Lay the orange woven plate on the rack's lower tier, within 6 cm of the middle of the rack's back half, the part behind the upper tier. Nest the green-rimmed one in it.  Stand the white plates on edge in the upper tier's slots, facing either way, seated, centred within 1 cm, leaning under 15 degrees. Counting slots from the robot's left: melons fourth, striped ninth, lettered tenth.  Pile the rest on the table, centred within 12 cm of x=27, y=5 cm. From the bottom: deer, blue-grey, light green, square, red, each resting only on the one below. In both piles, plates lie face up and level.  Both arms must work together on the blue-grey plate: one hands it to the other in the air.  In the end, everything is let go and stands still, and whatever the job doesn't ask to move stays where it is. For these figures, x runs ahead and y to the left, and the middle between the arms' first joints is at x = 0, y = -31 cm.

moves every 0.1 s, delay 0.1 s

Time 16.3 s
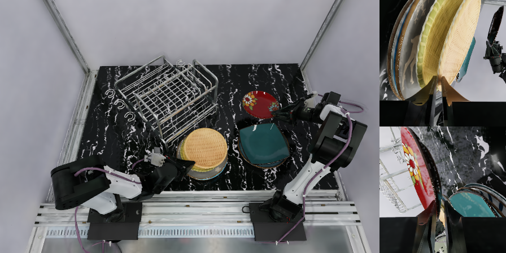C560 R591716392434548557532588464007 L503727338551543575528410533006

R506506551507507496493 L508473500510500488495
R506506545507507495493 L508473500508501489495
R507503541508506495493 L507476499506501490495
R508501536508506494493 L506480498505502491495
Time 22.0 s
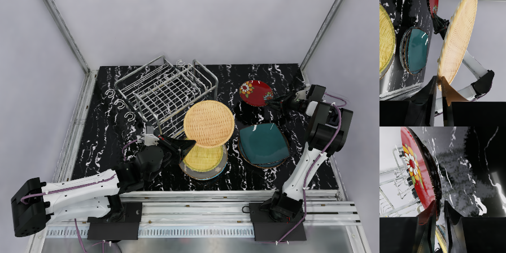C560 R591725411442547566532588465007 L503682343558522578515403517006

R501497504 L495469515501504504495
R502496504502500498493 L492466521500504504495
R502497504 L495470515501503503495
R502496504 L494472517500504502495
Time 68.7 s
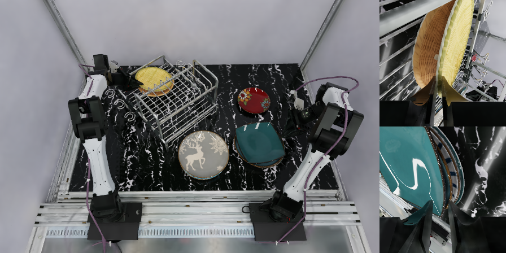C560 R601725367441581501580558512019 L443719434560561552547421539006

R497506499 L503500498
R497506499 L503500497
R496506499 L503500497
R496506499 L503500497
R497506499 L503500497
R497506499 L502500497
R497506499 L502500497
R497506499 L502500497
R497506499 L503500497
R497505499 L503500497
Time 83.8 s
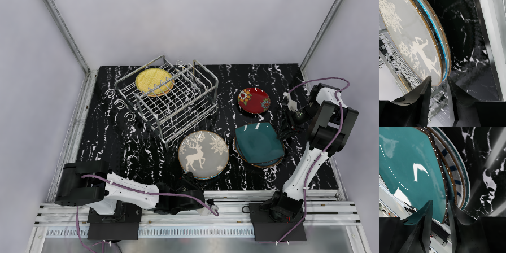C560 R597728367439579495578561513019 L502730324544567560463575444021

R491515497494497502500
R491516497494497502500
R490517496493497503500
R490517495493497503500
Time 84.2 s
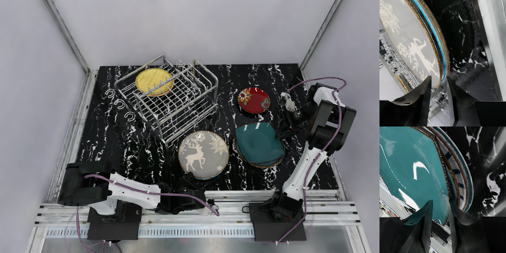C560 R595729367439579493578561515019 L503730324543567560463574444021

R493515495494498502500
R494514496494498502500
R496513496495499502500
R497513497495499501500
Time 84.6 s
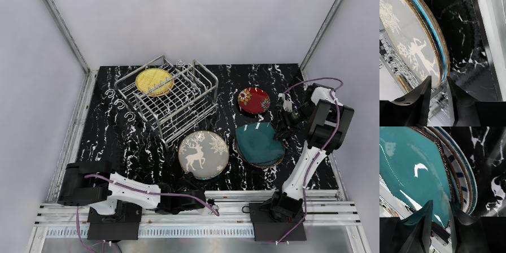C560 R594729367439578490577562515019 L503730324543567560463574444021

R497512497495499501500
R498512497496499501500
R498512497496499501500
R498512497496499501500
R498512497496499501500
R498513497496499501500
R498512497496499501500
R500511498497499500500
R502510499
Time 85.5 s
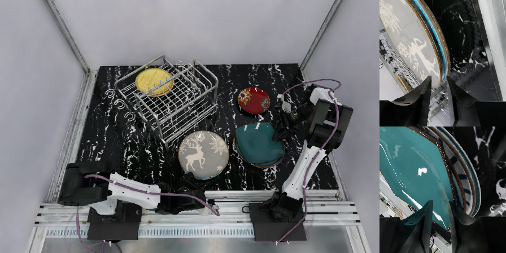C560 R592730366437577489576564512019 L503730324543567560463574444021

R503510499
R503510499
R503510499
R503510499
R503510499
R503510500
R503509500
R504509501500498498500
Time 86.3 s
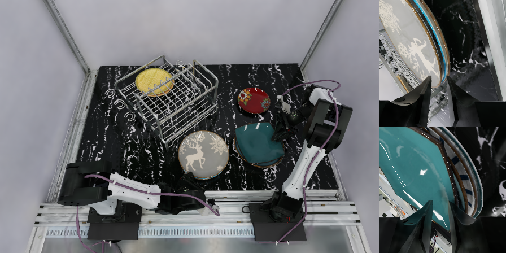C560 R591730365435575487575566510019 L503730324543567560463574444021

R505509502501498497500
R506508502501498497500
R506508502502497497500
R507508502502497496500
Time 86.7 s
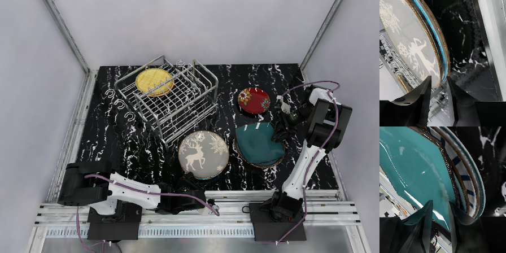C560 R591730365435575487574566509019 L503730324543567560463574444021

R506508502502497496500
R508503503504498496500 L501501502
R508498503505498495500 L502502503500499501500
R512494504507499494500 L503503505500498501500
R515491504508500494500 L505503506500498501500
R520489505509502493500 L504501506
R523487506510503493500 L504498507500497499500
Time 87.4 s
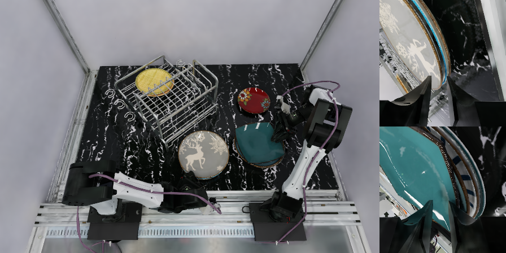C560 R591730365435575487575566510019 L504731326541568561463574443021

R527487507510504493500 L505496506
R527488507509505493500 L505495506500498498500
R521491507508503494500 L505498508500497499500
R517494508507501494500 L506499511500496499500
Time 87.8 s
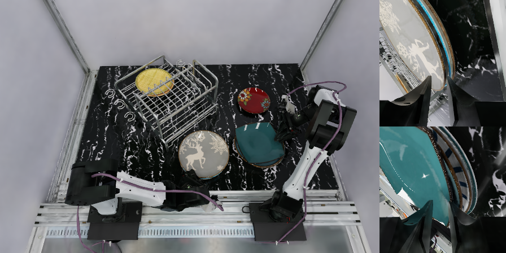C560 R595729365435576492576565507019 L504731328540568562465574442021

R514497508506499494500 L507502512500496500500
R513498508506499495500 L506504511500497501500
R513498508506499495500 L504504507
R513498508506499494500 L504505506500499501500
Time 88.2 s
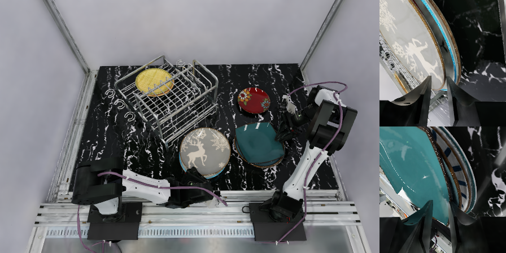C560 R595729365435576492575565507019 L506732331536568563466573441021

R513498508506499494500 L505504505500499501500
R513498508506499494500 L506504504
R513498508506499494500 L506505505500499501500
R513498508506499494500 L505506505500499502500
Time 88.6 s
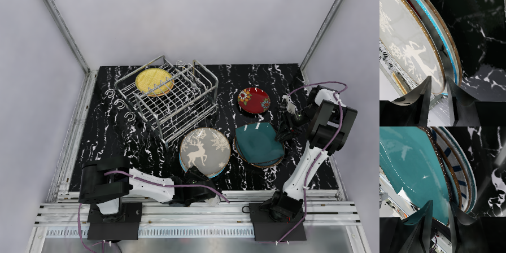C560 R595729365435576492575565507019 L507734332534569564466572440021

R512498508506499495500 L505504504
R511497508506499495500 L503502502
R510498507505499496500
R510498506505499496500
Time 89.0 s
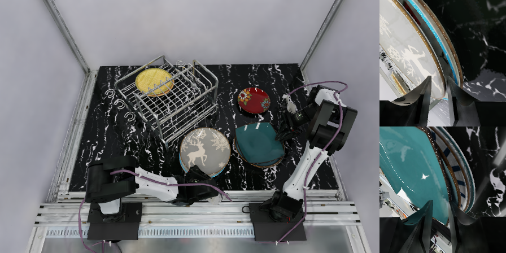C560 R595729365436576492576565508019 L508735333533569564466572440021

R509498506505499496500
R509498506505500497500
R509498506505500497500
R509498506505500497500
R509498506505500497500
R509495505505500496500 L500500500500500500480
R508493503506500496500 L500500500500500500480
R507492502506500496500 L500499501500500500487
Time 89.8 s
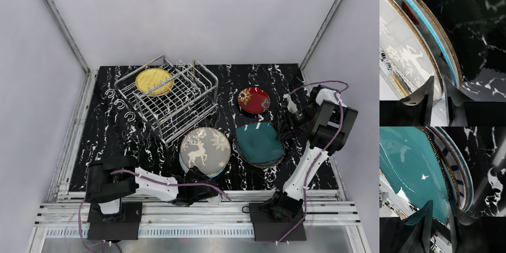C560 R596729366437577493577564508019 L508735333532569564465572440009

R507491501505500497500 L500500500500500500492
R504494499502501500500 L500495500504501497492
R500494496499502503500 L500489500508501495492
R496495496498502504500 L500484501511502493492
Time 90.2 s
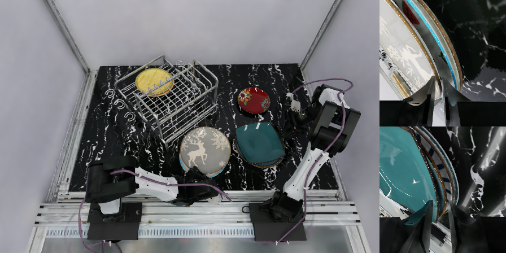C560 R601730367442582497581558512019 L508734334533568565466573441009

R494495497498501505500 L499482500512502492492
R491496497498501505500 L499481501512502491493
R490496497498500505500 L499482501510501492494
R490497497497500505500 L499483500510501492495
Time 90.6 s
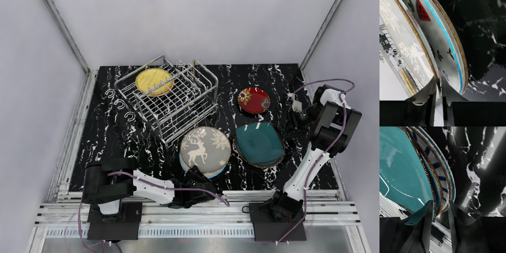C560 R602730367443582498581557512019 L508732334538560570469580448006

R489497497496500506500 L500480501511501492495
R488498496496500506500 L500478501511501491496
R487498497496500506500 L502478500511501492496
R487498496496500506500 L503477501509500492496
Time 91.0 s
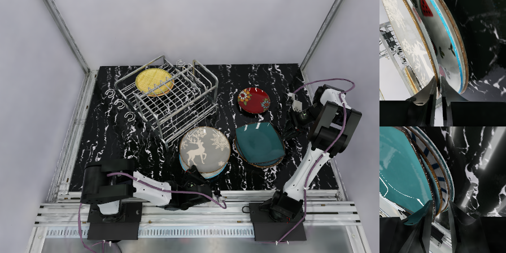C560 R602730368443582498582557512019 L506731334540556573470583453005

R487498496496500506500 L504478501508500493496
R488498495496500506500 L504479501507500493496
R488498495496500506500 L504480501507500492496
R488498495496500506500 L504480501506499492496
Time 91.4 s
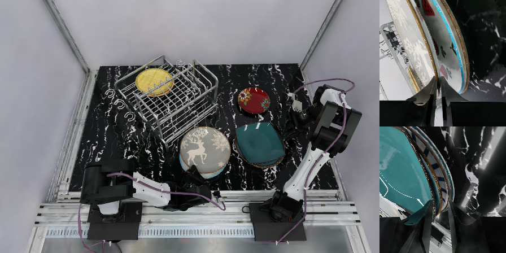C560 R602730368443582498582557512019 L507731334540555573469583454005

R487498496496500506500 L504480501506499492496
R487498496496500506500 L504479501506499492496
R488498496496500506500 L504479501506499492496
R489497495496501506500 L504479501506499492496
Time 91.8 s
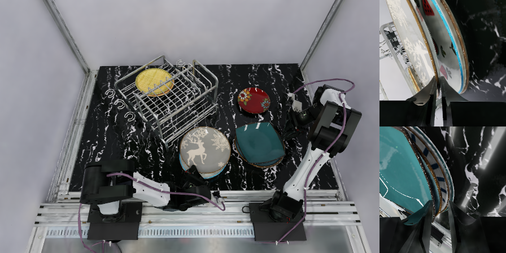C560 R602730367443582498582557512019 L507731334540555573469584455005

R489497495496501506500 L504479501506499492496
R489497496496501506500 L504479501506499492496
R489497496496501506500 L504480501506499492496
R489497496496501506500 L504482503505498493496
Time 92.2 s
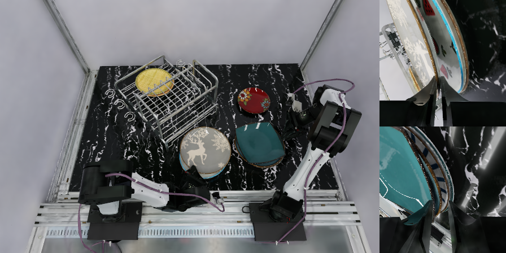C560 R602730367443582498581557512019 L507729333543553573470585456005

R489496496496501506500 L503487504504497494496
R489496496497501506500 L501492504503497497496
R490496496497501506500 L501494503502498497496
R490495497498501505500 L501494503502498498496
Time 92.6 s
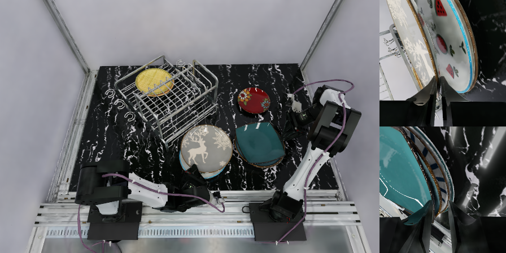C560 R602731367443582497581557511019 L507727333544550575472586458005

R490495497498501505500 L501495503502498497496
R490495497498501505500 L501494503502498497496
R490495497498501505500 L501494503502498497496
R490495497498501505500 L501495503502498498496
R491495497498501505500 L501495503502498498496
R493496497498500504500 L501495503502498498496
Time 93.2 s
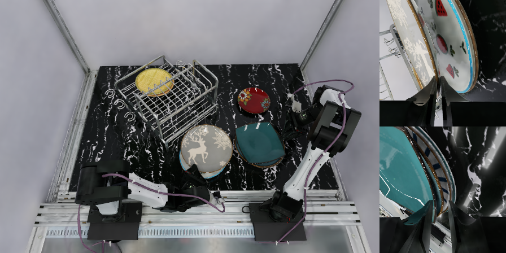C560 R601730367441581497580559510019 L507727333544550575473586458005

R495498498498500503500 L501495503502498498496
R496499499 L501495503502498498496
R497500500 L501495503502498498496
R498500500 L502496502501498498496
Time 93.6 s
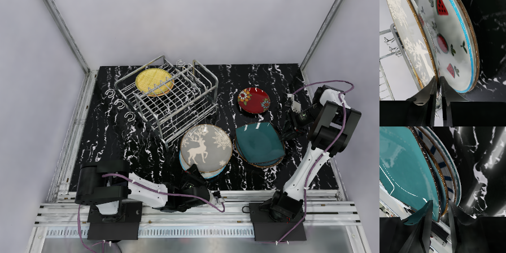C560 R600729366439579496579561509019 L507727334543550575473587458005

L502497501
L502498501
L502498501
L502498500
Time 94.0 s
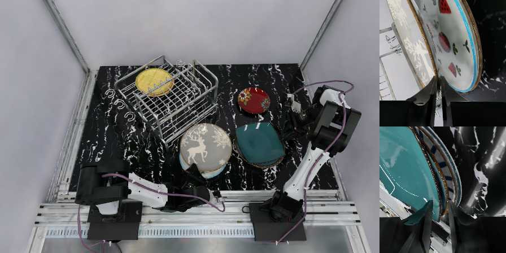C560 R600729366439579496578561509019 L507726334543549576474587459005

R497502500 L502484499501499498496
R496503500499499500500 L502471497502499498496
R495504500499498500500 L500457494504498497496
R495505500498498501500 L500448491505496496496
R496506500 L500448491506495497496
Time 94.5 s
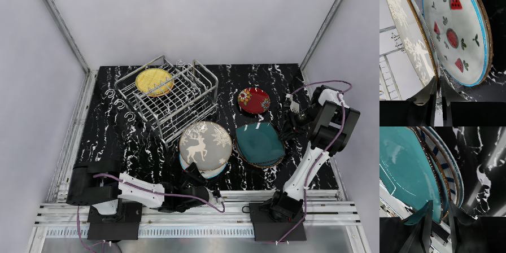C560 R599730366439579494578562509019 L507719333544546577475589461005

R497505499 L495452491506494498496
R498505500499499500500 L490456491507493500496
R499505500 L485456491507492501496
R499506500 L487465494506493501496
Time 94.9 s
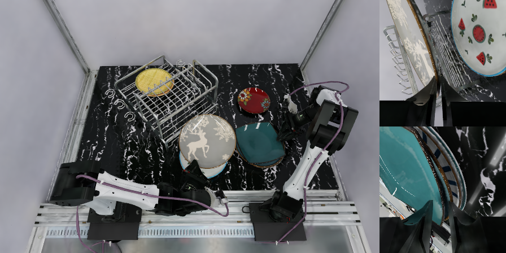C560 R597731366437577492577563509019 L507703329544538582481593467005

R499506500499499499500 L485463495506492499496
R499507500499499499500 L481462496507491499496
R498508500498498500500 L477457495508490499496
R498508500 L481463497506491499496
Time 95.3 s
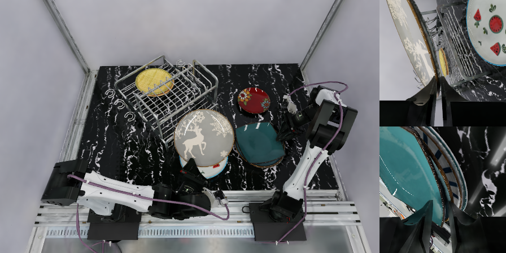C560 R597731366437577491576564509019 L504693326541532586485595472005

R500507500 L476463500506490498496
R501506500 L470465503507489498496
R502505500 L464463504507488499496
R502505500 L470469503507490500496
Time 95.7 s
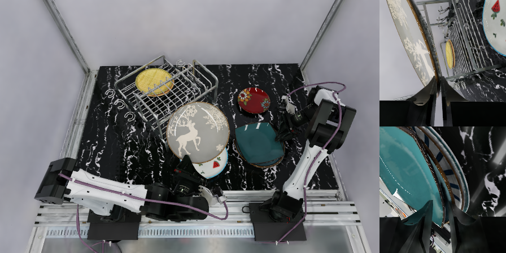C560 R596731366436576490576565508019 L499683326537526589493597475005

R502505500 L466470506506489499496
R502505500 L461474509506488499496
R502505500 L454474511506487499496
R502505500 L462477510506489500496
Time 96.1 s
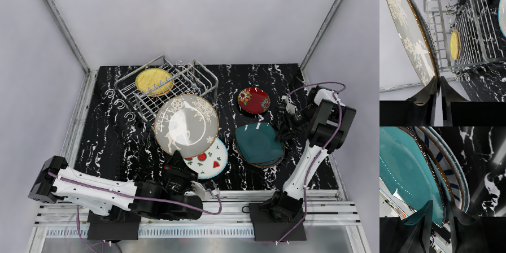C560 R596731366436576490576565508019 L491676327531522592502597476005

R502505500 L459479512506488500496
R502505500 L455484514505487501496
R502505500 L448486517505485501496
R503505500 L456487515505487502496
